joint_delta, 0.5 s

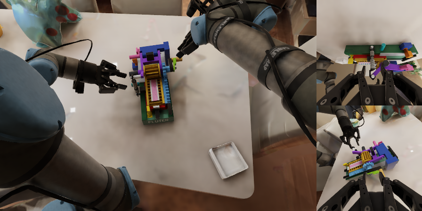R joints -63 -123 -79 -63 130 -56, 619 59 178, -22 62 -75, 96 0 -28, 44. L joints -51 -99 -120 -82 41 -51, 491 267 133, 21 -79 -58, 97 26 0, 51. Camera 84 12 758, 45 15 -88, 16 -98 -8

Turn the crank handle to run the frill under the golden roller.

R433413482619636237499 L500500500500500500501
